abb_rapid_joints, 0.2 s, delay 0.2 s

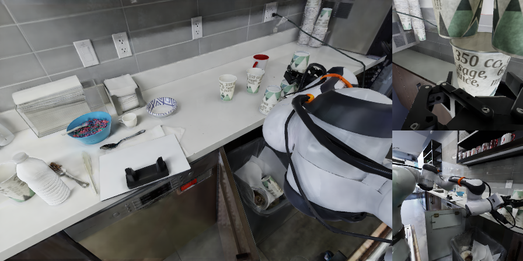R joints 57 80 -75 -127 -143 133 -128, 642 -293 176, 83 -52 20, 53 85 1, 88. Camera 173 502 538, 66 -36 -66, -52 -85 -6
MoveAbsJ [57.2,80.0,-75.2,-127.2,-142.9,132.9,-127.9], vmax, fine, tool0;
g_MoveTo 88.0;

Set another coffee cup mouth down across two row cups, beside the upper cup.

MoveAbsJ [69.5,77.5,-77.7,-136.9,-142.3,135.9,-126.3], vmax, fine, tool0;
g_MoveTo 88.1;
